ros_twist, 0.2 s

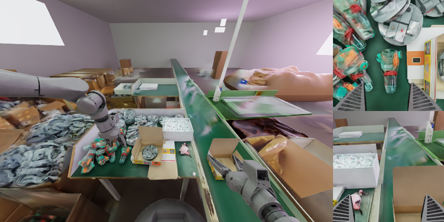R 335 -254 187, 92 1 -40, -1 -100 -4, 119. L 442 334 140, 12 1 -99, -4 -100 -1, 75. Base. Camera 48 25 653, 84 0 -54, 0 -100 0

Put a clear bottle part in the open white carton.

right_twist: {linear: {x: 0.000, y: 0.000, z: 0.000}, angular: {x: 0.00, y: 0.00, z: 0.00}}
right_gripper: {position: 0.119}
left_twist: {linear: {x: 0.001, y: -0.005, z: -0.086}, angular: {x: 0.00, y: -0.02, z: -0.02}}
left_gripper: {position: 0.059}
cmd_vel: {linear: {x: 0.000, y: 0.000}, angular: {z: 0.00}}
